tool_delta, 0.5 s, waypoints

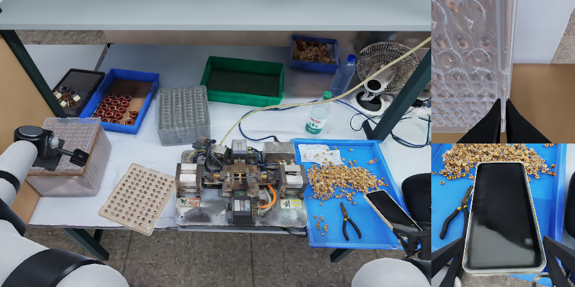R 550 755 287, -19 65 74, 97 3 22, 77. L -518 706 467, -38 93 1, -1 1 -100, 5. Camera 877, 0 78 62, 100 0 0

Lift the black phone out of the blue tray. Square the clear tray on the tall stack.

R500500500501500501478 L503500507499500500495
